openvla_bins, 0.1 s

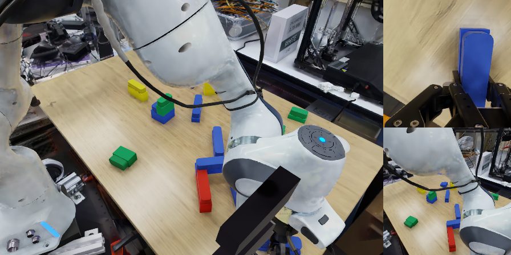R 190 272 598, 0 74 68, 16 -67 73, 31. Camera 624, 0 -74 -68

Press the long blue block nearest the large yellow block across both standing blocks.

127 125 125 128 128 128 0
